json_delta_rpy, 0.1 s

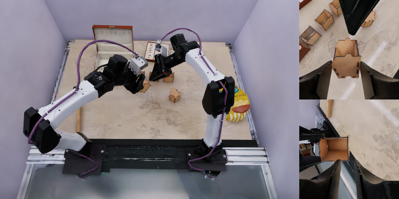R 327 -21 206, -9 81 -58, 37 -51 -77, 24. L 284 46 222, 50 -63 -59, -77 -64 2, 51. Camera -193 -7 960, 47 0 -88, 3 -100 2

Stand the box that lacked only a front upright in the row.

{"right": {"grip": 0.27}, "left": {"position": {"x": -0.3, "y": 0.0, "z": -0.1}, "grip": 0.11}}
